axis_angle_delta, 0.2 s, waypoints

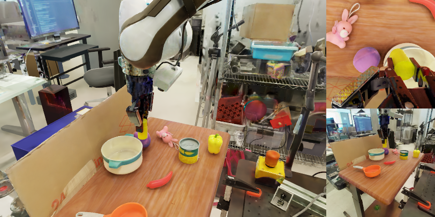R 626 -78 127, 0 0 -100, -13 99 0, 30. Camera 318 422 486, 38 -80 -46, -90 -43 0

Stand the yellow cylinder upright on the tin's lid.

position: -9.7 -4.4 0.9; rotation: -0.53 0.83 0.19 0.6; gripper: 0.0
